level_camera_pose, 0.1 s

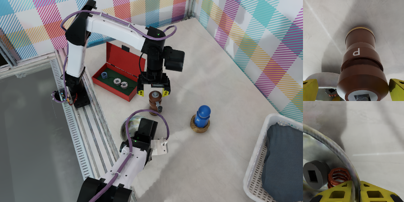R -45 829 340, -7 90 43, 15 44 -89, 5. L 7 747 533, -3 99 -16, 100 3 0, 74. Camera 865, 0 83 56, 100 0 0
R489707335493590543515544411005 L502687383497599484600503500074

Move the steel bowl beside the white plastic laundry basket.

R489706335492590543515544412000 L504688382501598483600499500074
